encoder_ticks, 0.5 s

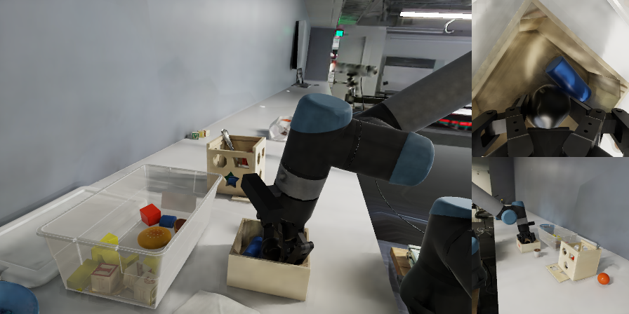R joints -175 -103 141 -136 -102 -36, 338 110 28, 16 -20 -97, 62 -74 25, 50. Camera 302 620 361, 23 -93 -29, -96 -26 7
55,872,3654,496,885,1640,50

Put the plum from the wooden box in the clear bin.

44,829,3538,679,906,1708,7
